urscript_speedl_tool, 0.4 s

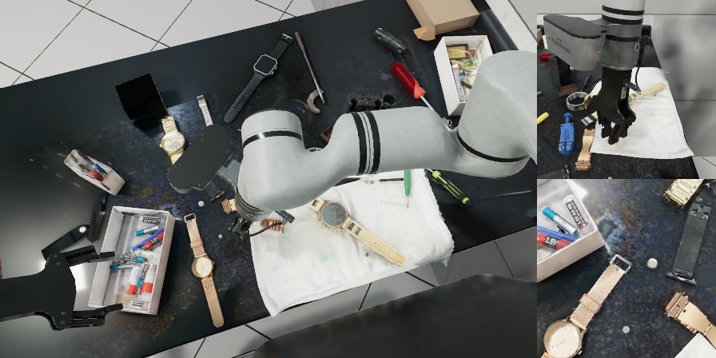R -37 651 178, -14 99 7, 55 2 83, 15. L -212 522 58, 78 58 24, 29 0 -96, 62. Camera 703, 0 93 36, 100 0 0

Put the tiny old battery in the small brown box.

speedl(in_tool([0.059, -0.051, 0.032, 0.03, 0.03, -0.39]), a=5) # right
rq_move(194) # right
speedl(in_tool([0.000, 0.000, 0.000, 0.00, 0.00, 0.00]), a=5) # left
rq_move(2) # left
